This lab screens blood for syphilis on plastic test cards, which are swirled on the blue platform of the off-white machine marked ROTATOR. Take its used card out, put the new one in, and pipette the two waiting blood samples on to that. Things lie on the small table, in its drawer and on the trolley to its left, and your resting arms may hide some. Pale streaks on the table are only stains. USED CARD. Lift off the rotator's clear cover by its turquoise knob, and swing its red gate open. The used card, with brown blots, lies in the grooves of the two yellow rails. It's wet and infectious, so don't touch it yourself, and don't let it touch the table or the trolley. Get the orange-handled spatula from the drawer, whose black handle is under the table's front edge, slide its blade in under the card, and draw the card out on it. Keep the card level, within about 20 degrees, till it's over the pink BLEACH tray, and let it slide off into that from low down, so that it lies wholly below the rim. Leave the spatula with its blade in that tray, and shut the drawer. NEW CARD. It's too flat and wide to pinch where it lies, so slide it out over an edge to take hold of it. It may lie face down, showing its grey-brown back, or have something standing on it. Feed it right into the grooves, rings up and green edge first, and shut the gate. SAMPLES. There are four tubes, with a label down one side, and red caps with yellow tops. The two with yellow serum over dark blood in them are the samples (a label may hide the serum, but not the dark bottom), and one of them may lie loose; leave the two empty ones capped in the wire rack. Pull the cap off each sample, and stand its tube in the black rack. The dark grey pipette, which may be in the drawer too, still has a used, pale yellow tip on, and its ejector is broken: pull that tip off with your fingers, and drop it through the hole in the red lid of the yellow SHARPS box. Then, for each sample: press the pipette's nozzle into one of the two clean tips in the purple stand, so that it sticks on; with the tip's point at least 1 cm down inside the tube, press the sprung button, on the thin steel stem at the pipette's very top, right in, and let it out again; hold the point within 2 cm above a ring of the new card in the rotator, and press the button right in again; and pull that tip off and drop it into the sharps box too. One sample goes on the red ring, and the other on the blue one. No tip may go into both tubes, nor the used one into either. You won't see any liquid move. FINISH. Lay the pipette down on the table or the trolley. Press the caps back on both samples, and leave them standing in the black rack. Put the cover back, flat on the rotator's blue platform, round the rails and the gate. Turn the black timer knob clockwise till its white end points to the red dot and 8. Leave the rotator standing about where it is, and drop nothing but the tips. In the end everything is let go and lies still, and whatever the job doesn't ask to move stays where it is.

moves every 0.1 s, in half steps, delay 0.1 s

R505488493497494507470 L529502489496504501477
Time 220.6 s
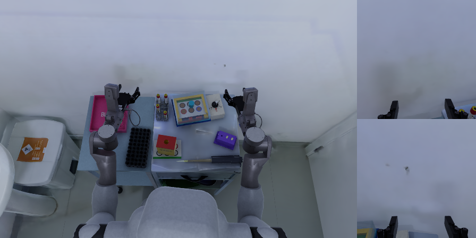C567 R559735384488528595599503512070e566759253 L446734386520527594598498480070e428759256

R511476484493488515470 L557506478493508503477
R522462482495488515481 L574502475493512503487
R516472489498494510500 L550502483495508503500
R513476484498494510500 L548504483495508503500
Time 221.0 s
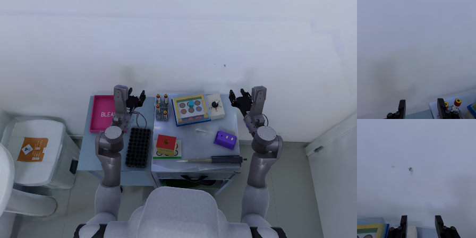C567 R560732381477531592597513519041e569758255 L456735382524532592597498475048e430759256

R505478474493490515500 L559510479493512505500e493498507
R513474472493490517500 L572512475491514504500e494496511
R510478481498492512500 L546506482495508505500
R507486475496494511500e518498493 L550504485495510505500
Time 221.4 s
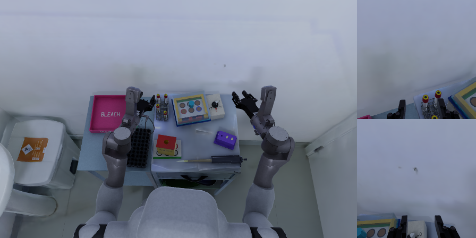C567 R561728376467532589594524526041e572757256 L467738378529537588595500469048e430759258

R497492461493492517500e526498482 L563510481491512504500
R502492456493492517500 L573510479491516504500
R504498470494494509500 L549508487495510503500e499496516
R501508464493496507500 L549504489495510503500
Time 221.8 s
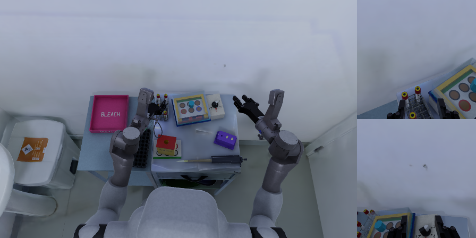C567 R560725369458531585588537530041e578756252 L479740375535543583592500461048e431758261

R488512445491494515500 L561506487493512505500
R490518437491494517500 L572504485491516504500
R494514456494496511500 L544504492495510507500e465474544
R494518456494498509500e514496448 L543498498497508507500
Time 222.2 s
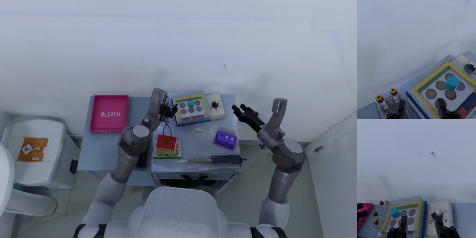C567 R557727359451530582582547532041e582756243 L491741371542549577588499453048e426754268

R484522444491496513500e511496433 L564498494493512507500
R484532436490496512500 L573496491493514507500e496462564
R490520457494498509500 L545494496497508506500
R488522457496498509500e511486433 L531508506497506504500
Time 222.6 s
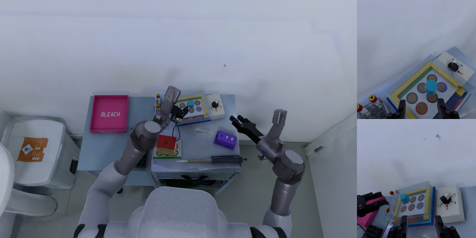C567 R554731349446530579577556532041e583755231 L503741370545554571584500446048e425749278

R482526444495496513500e516476414 L537522509495506503500e496478530
R480542433490496512500 L541528510495504503500e493472535
R490528457493498507500 L521516508
R489526459495498507500e519466434 L506506503
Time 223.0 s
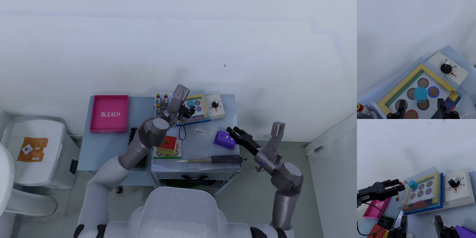C567 R551735338442528576571563531041e583752216 L510745371547557568583499444048e424745283

R485530448494498511500e520454416
R480548433488496512500 Le474476519
R487530459493498507500 Le467470522
R491530462495500507500 L495500505
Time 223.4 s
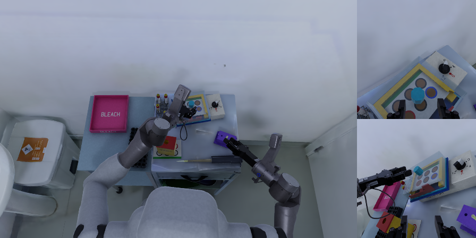C567 R548741329438526574565570530041e584745202 L510745371547557567583499444048e422743285

R485534450494500511500e494454434
R483546438489500514500e491444427 Le474472518
R486534457492498509500 Le467466522
R489534461492500509500 L493500503
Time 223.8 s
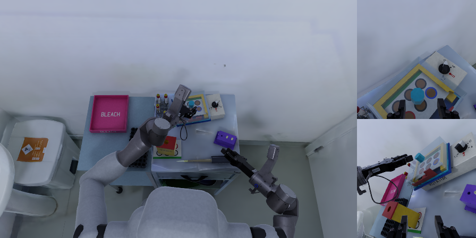C567 R545747320436524573560575528041e582737191 L511745371547557567582499443048e420740287

R485540452493500513500
R484552444489500514500
R491536464490500508500 Le474468518
R490538466492500509500 Le474466519
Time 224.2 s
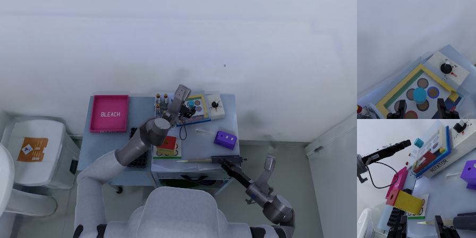C567 R542754311434522572553581525041e579731184 L511746371547557567582499443048e418738289

R486546457493502515500 L495498503
R485560448488502518500
R490538466492500511500
R489540471492502511500 Le484476511
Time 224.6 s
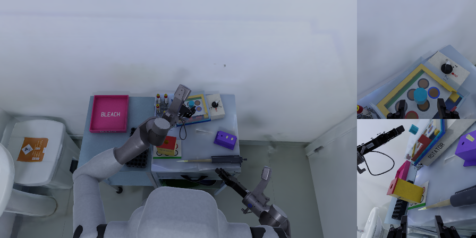C567 R540762303432519571545587520041e576726179 L510745372546557568583500444048e415735290

R486550465493504515500 Le483476513
R484564456488504518500 L495500503
R489542471492502511500
R488542477494504511500
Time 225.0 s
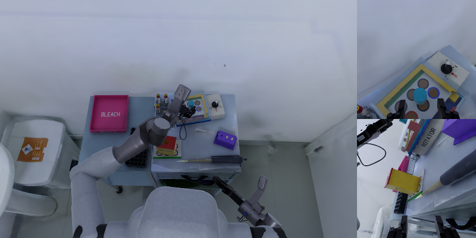C567 R537771297432516571537592515041e574725178 L510745372546557568583500444048e413732292

R484554475493506517500
R481568470490508520500 Le490484508
R489542484494504511500 Le490482508
R488544490494506511500
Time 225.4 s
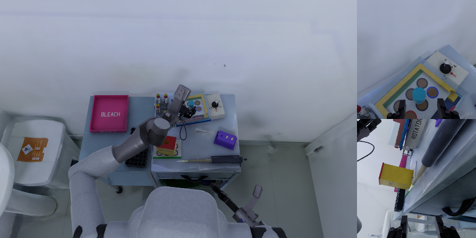C567 R534781291433512573527596509041e571726178 L510746371547557568583499443048e412731292

R484556489495508517500
R477572483492510521500
R487544493493508513500
R486542499495508513500
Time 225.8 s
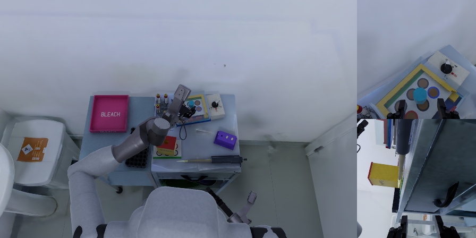C567 R531792289436508576517598504041e567731180 L510746372547557568583500444048e412730293

R484550501497510516500
R480556498495510517500
R485544501495510513500
R491526502497506507500e510514514 Le495488505
